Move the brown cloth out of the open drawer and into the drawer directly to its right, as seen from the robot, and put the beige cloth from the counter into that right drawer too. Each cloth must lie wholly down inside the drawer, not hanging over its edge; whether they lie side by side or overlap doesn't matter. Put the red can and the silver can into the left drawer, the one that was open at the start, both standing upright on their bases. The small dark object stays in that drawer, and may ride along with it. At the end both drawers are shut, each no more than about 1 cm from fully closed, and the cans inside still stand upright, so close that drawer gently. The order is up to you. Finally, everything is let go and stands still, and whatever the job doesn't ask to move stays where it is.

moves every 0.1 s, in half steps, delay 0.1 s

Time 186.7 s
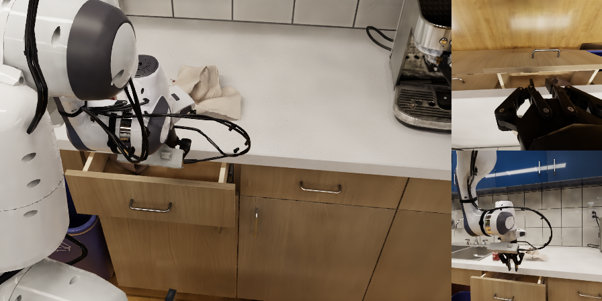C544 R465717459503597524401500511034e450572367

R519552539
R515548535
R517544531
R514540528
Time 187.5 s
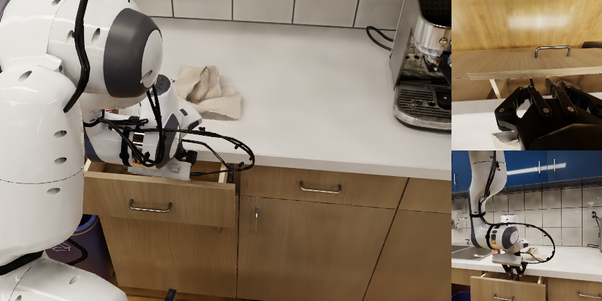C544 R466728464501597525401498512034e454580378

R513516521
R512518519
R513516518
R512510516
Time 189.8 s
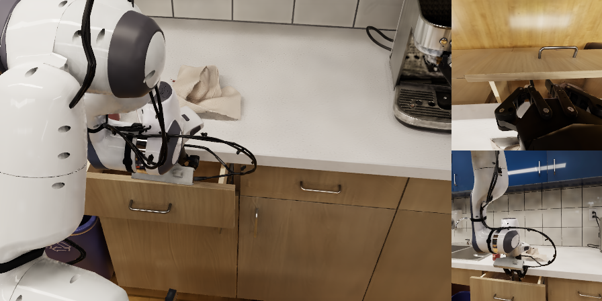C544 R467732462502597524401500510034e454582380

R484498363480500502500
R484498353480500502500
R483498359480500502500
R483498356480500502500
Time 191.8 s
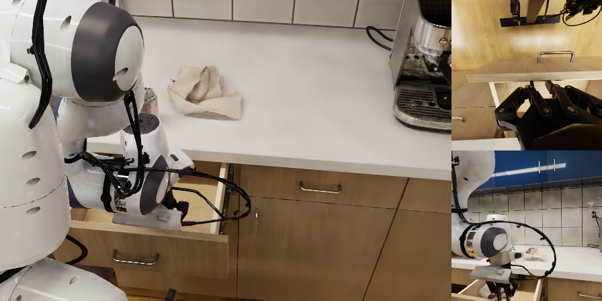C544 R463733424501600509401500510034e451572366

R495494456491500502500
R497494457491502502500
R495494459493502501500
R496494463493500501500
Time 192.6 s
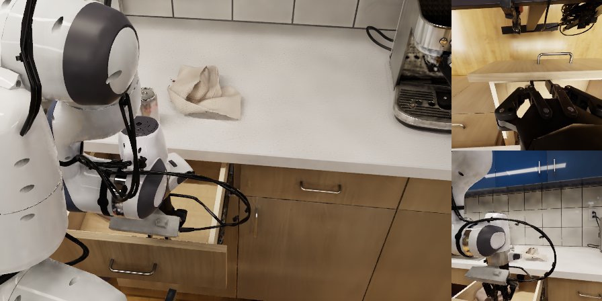C544 R462732417501600504401500510034e451570362

R501500510
R501502510
R501502510
R501502510
R501502510
R501502510
R502502511
R502502511
R502502509
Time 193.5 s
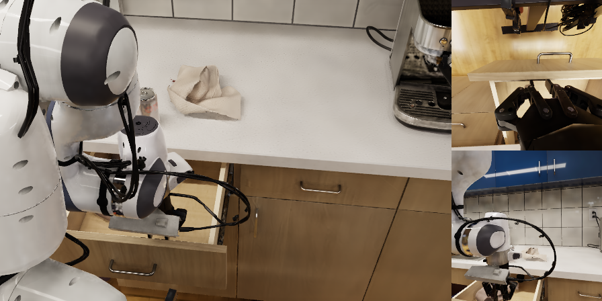C544 R462731418501600504401500510034e450570362

R500504506
R500504503
R499506501
R499504501
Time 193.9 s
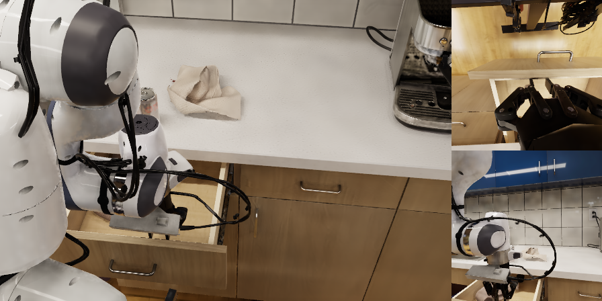C544 R462731418501600505401500510034e451570362

hold
hold
hold
hold
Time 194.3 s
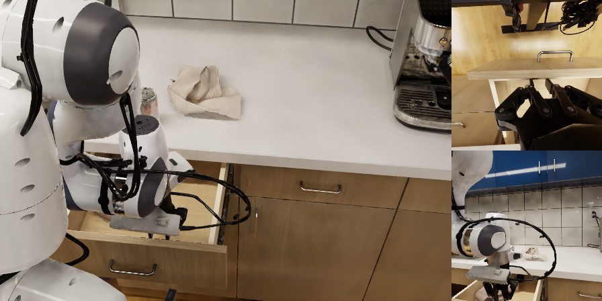C544 R462732418501600505401500510034e451570363

hold
R505470514500502500531
R513442529500502500531
R537410532501504501528
R559386527503506503520
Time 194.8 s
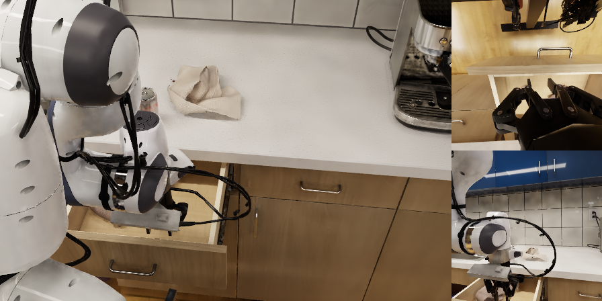C544 R463729422500600506401500510049e450569361

R577400514511518509511
R583424503518528516500
R584454494523534522500
R584476492523534525500
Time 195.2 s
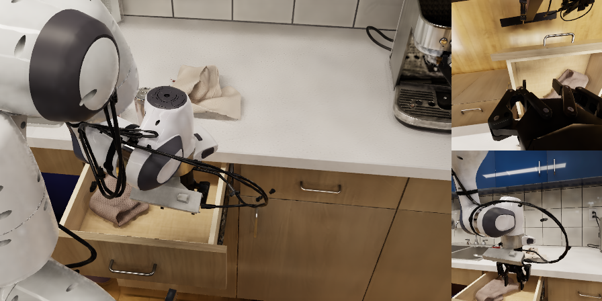C544 R475717426497599513402495520065e448566351

R564486493517524519500
R567488499519524521500
R570492506520528522500
R556494509516524521500
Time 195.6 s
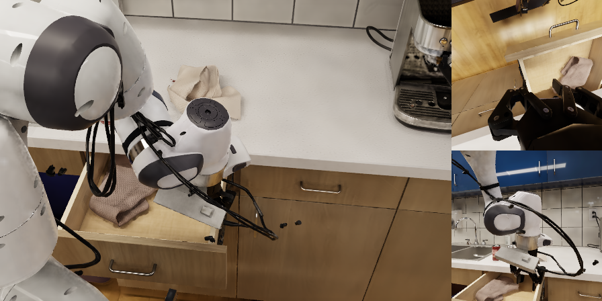C544 R487715425491597524407484533065e450566350

R567496512520526522500
R573498515523528525500
R559498514519524521500
R569502516522526521500
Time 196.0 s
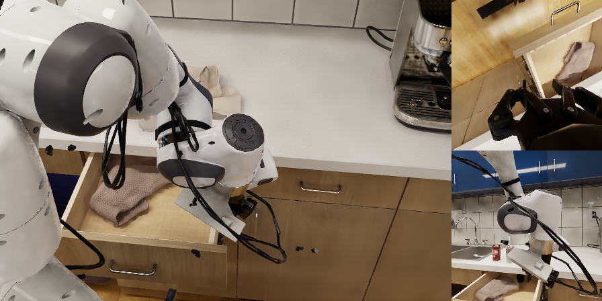C544 R497714425487593534415472544065e454567351

R574506519526530523500
R556504520523524520500
R567512523524526521500
R574516528526530523500
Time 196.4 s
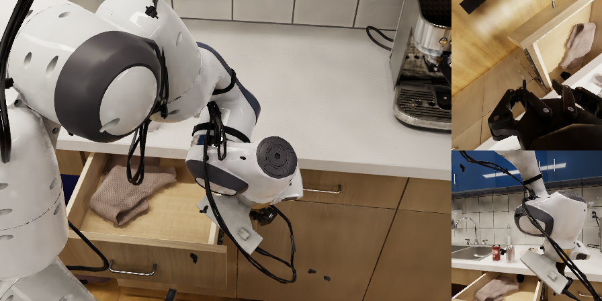C544 R507715425484588545424460552065e461569353

R557512527522524518500
R565520527523526520500
R571526531527530521500
R557520530523524517500
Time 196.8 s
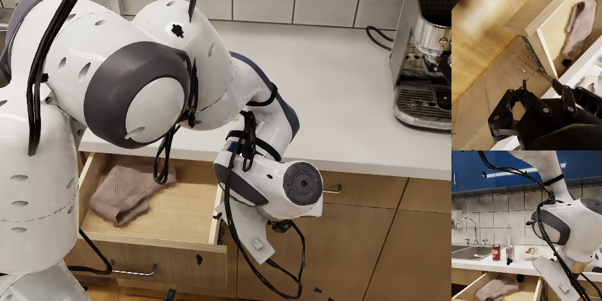C544 R517717427483582555436449557065e468572356

R565530530525528518500
R569536535526530520500
R555528534522526515500
R563538534523526517500
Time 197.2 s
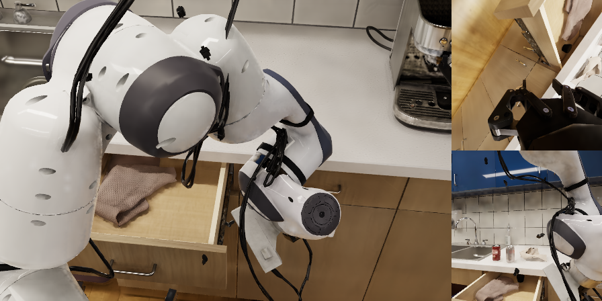C544 R525722430485575565449438559065e477577359

R567542539526530517500
R559534536523526514500
R565542536525528515500
R572546538527530518500
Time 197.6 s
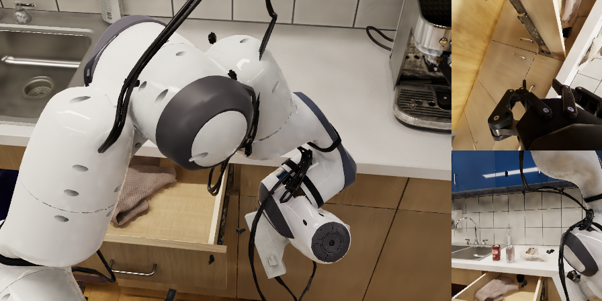C544 R534728434489566574464428559065e486586362

R561536534523526514500
R568542536525528515500
R572544538526532517500
R562534536523528514500
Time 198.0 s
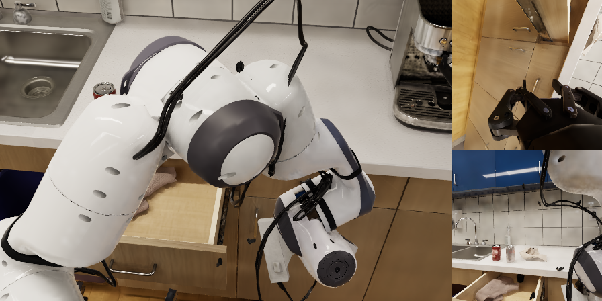C544 R542735437494557582479419555065e495594363

R566538537523530517500
R571542543526532520500
R559530541523528517500
R557532551523528517500
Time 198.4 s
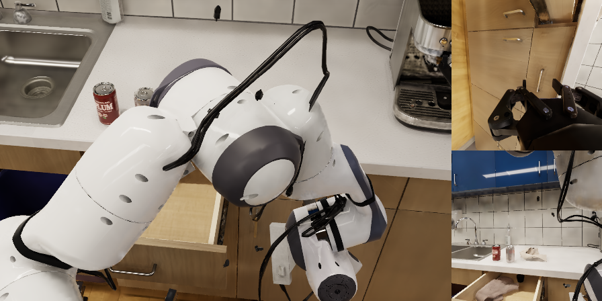C544 R551741440502549587492413549065e501603364

R556532560523530520500
R551528581519522515500
R543526590512514511500
R534518580508508506500
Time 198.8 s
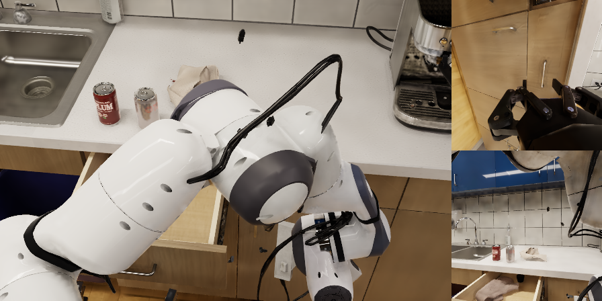C544 R556746447508543590501410543065e505611365

R526512576504506504500
R519510569501506504500
R514506557501506504500
R511502552501506504500
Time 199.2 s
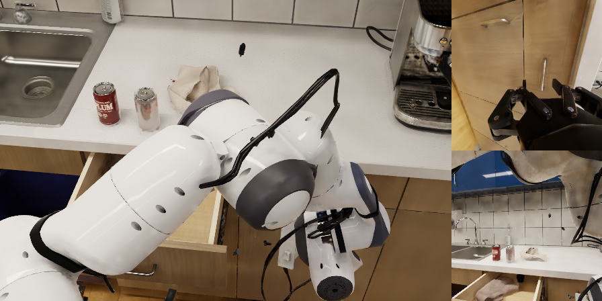C544 R559748457508540591502409540065e506618369

R509500546500506503500
R511500542500506503500
R507500534498506504500
R507498532498504504500
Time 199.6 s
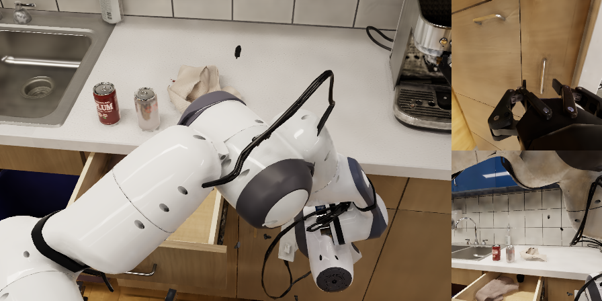C544 R560748461509540591502408540065e506620370

R507498532498504504500
R505498533
R504498534
R503498533
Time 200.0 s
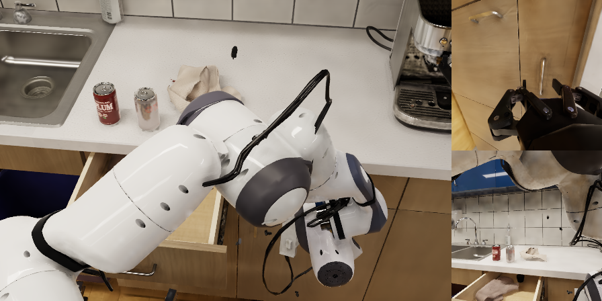C544 R561748463509540591502409540065e505621372

R502500526501504504500
R502500520501504504500
R502500517500506503500
R501498516500506503500
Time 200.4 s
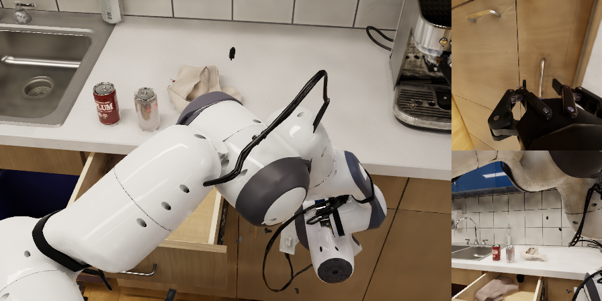C544 R561748465508540591502409540065e505621373

R501496516
R499498514
R500498508
hold
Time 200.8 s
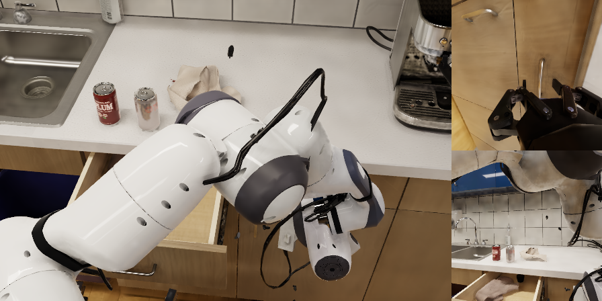C544 R561748467510540591504408540065e505621373

hold
R503500497
R502500496
R502500496
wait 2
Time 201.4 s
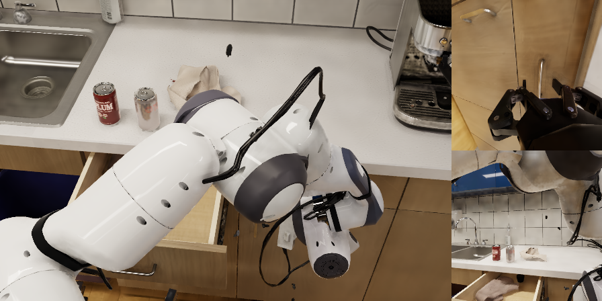C544 R561748467510541591505409540065e504621374

hold
hold
hold
R499500501501498501460
R498500504501498501460
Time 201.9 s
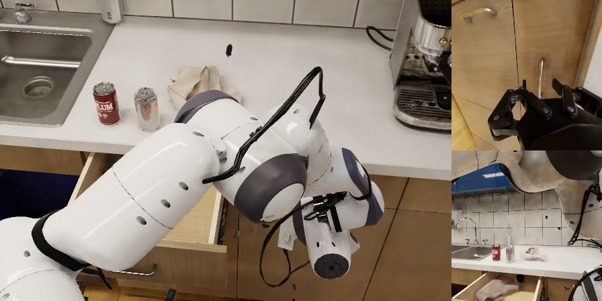C544 R561748467511541591505409541064e504621374

R498500504500498500460
R498500504500498500460
R498500504500498500460
R498500504500498500465
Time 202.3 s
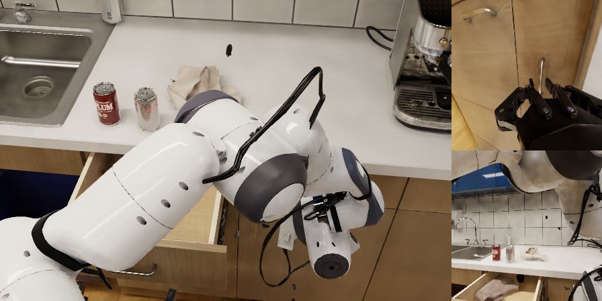C544 R561748467510541591505409540030e504621374

R498500504500498500474
R500500503500498500483
R494506470494498500492
R492506440490498501492
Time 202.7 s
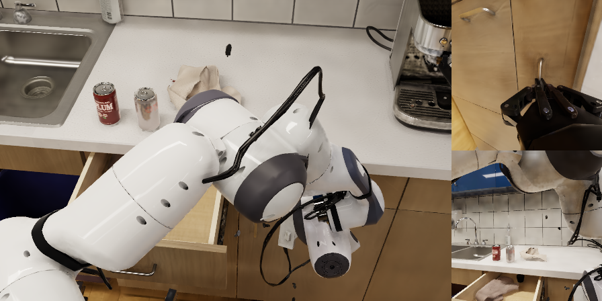C544 R562747467510540591505408540007e504621374

R490506439490498501492
R488506409486498502492
R485506387483498502492
R484506375480500502492
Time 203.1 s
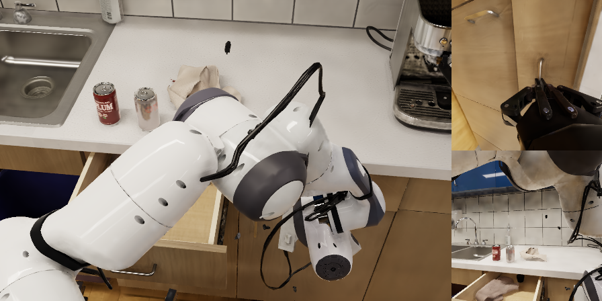C544 R561747464510542590505409542008e504619373

R483508362479500503492
R482508355477500502492
R482508357477500502492
R482508357477500502492
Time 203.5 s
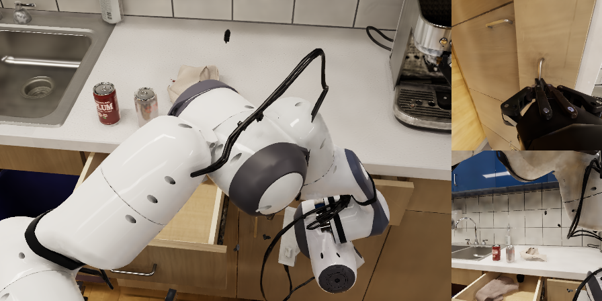C544 R560747451509548587505413548007e503613370

R481508356477500502492
R482508360477500502492
R482508360477502502492
R480508359477502502492
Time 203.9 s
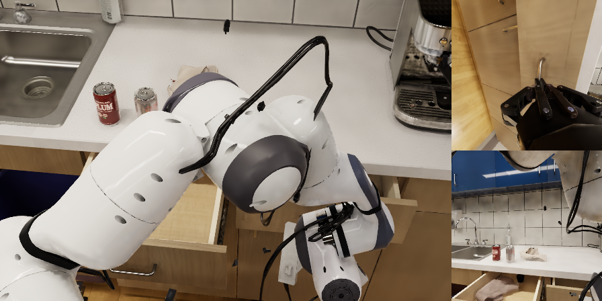C544 R558747437508555583506416554007e502607367

R482508363477502502492
R482508360477500502492
R480510359474500502492
R482510363474502502492
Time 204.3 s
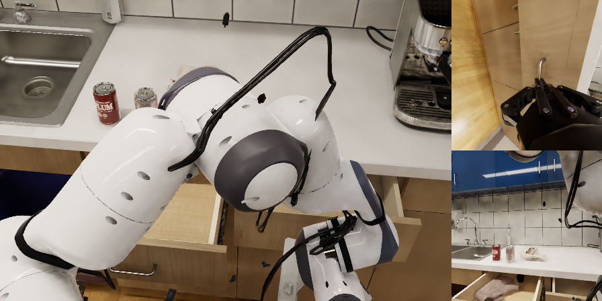C544 R557747423507560579507420560007e501603363

R481510366474502502492
R483510373477502502492
R483510383479500500492
R483510394482500500492
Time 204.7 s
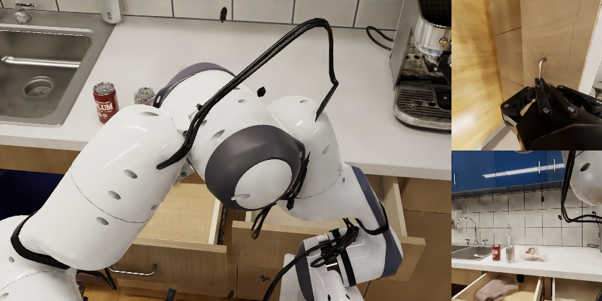C544 R556747409507566575507425566007e500599360

R485510411484500501492
R487510423484500501492
R488510430484500501492
R488510436486500499492
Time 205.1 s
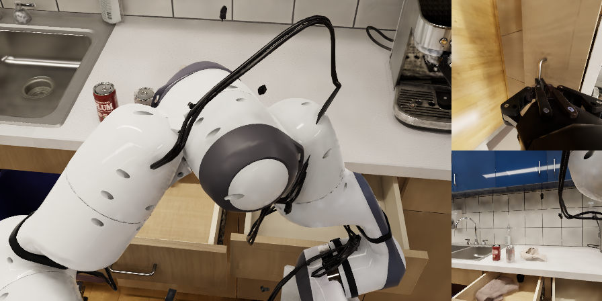C544 R555748401507569572507428569007e500597358

R489510437487502501492
R488510438487500501492
R489510437487500501492
R489510437487500501492
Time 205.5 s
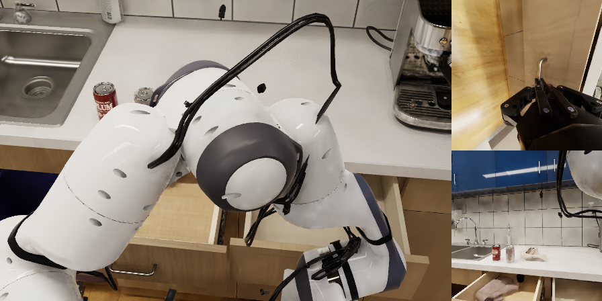C544 R554748398507570571508429570007e499596358

R489510443489500499492
R489510448489502499492
R491510454490500501492
R491510457492500500492
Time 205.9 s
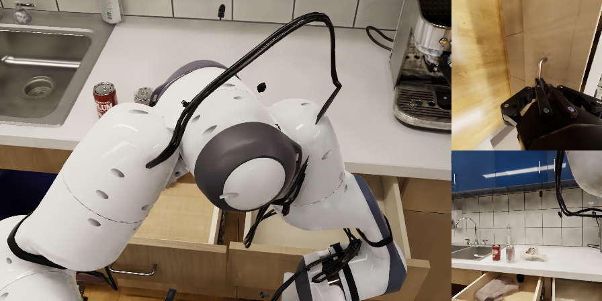C544 R554748396507571570508430571007e499596357

R489510458492500500492
R491510460492500500492
R491510460492500500492
R491510460492500500492
R491510460492500500492
R490474453492500500540
R490438447492500500540
R481392458488490495540
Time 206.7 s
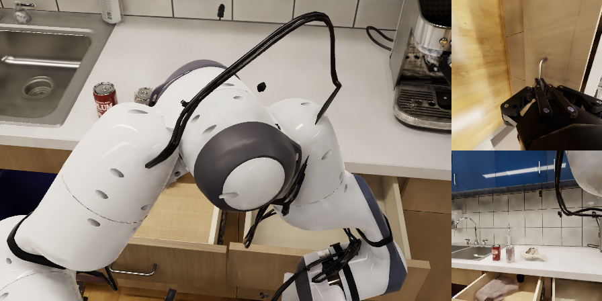C544 R555747393506573568508432573017e497593356

R468350483488478489532
R451328517488468484524
R448366523491474487515
R437370532491472487506
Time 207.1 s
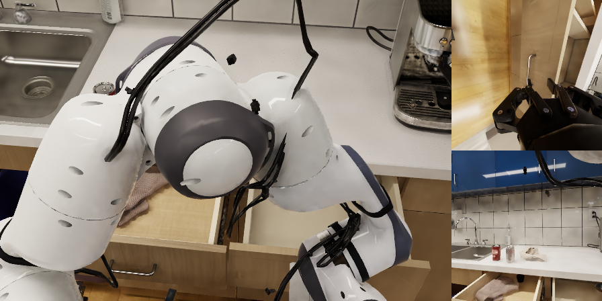C544 R555728394504576564495436577050e487582352

R426384543488468487500
R421384558484462485500
R415386579484458482500
R411390596484456479500
